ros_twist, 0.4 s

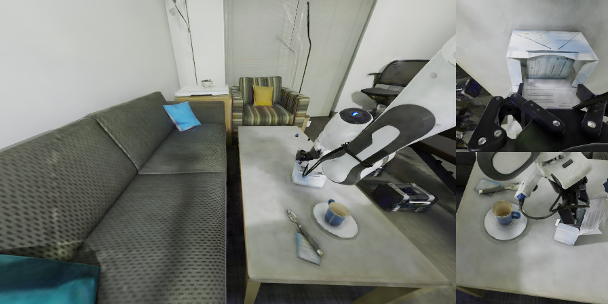R 737 -5 95, 45 -21 -87, 43 90 0, 88. Camera 266 471 521, 83 -13 -54, -17 -99 -2

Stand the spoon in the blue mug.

twist: {linear: {x: -0.025, y: 0.013, z: 0.036}, angular: {x: 0.00, y: 0.01, z: 0.01}}
gripper: {position: 0.084}
